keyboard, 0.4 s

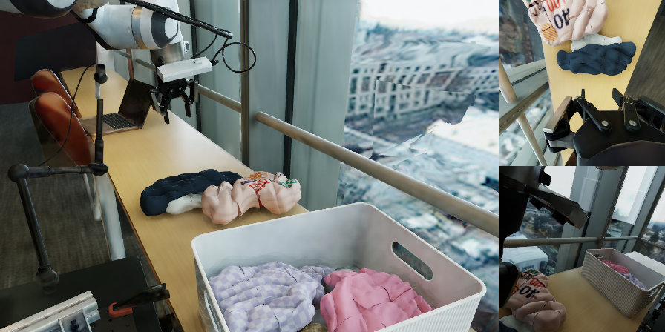R -207 283 1028, 3 98 18, -83 13 -55, 63. Camera 527, 0 39 92, 100 0 0

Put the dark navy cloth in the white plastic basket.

> a2 w5 q1
